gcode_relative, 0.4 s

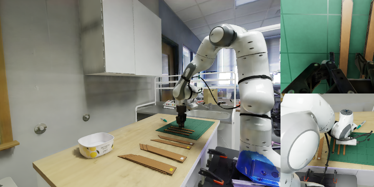R 417 -205 24, 0 0 -100, 7 100 0, 39. Camera 49 797 362, 60 -80 -7, -80 -60 -4

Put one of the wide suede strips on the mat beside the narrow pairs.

G91 G1 X-0.1 Y1.0 Z3.8 A0.0 B0.0 C0.0 S43.0
